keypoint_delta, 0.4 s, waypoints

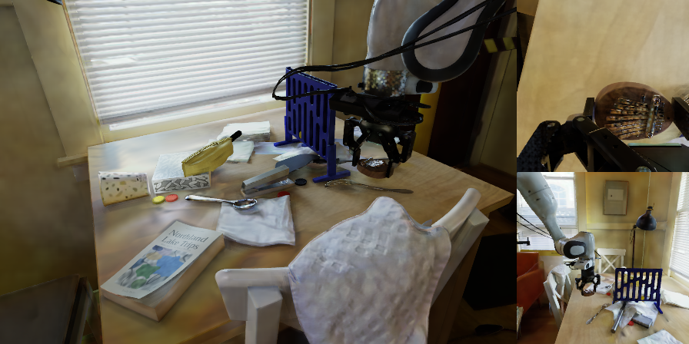R 228 346 639, -3 100 1, -73 -3 68, 71. Camera 445, -3 47 88, 100 5 0

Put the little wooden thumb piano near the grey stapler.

R392527531475497523535502470
